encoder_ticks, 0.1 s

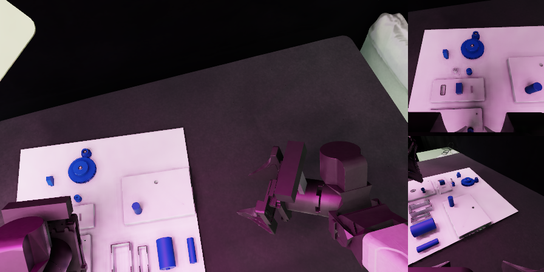R joints -4 79 38 2 -49 -32, 335 -159 108, 56 72 -42, 79 -61 0, 73. L joints -11 83 49 -13 0 1, 351 183 82, 66 -13 -74, -20 -98 0, 23. Camera 158 -2 769, 44 -15 -89, -32 -95 1
2005,2946,2484,2065,1490,1686,73,1925,2997,2602,1902,2049,2054,23

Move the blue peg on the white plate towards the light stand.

2005,2946,2484,2065,1490,1686,74,1860,3033,2691,1871,2041,2046,24
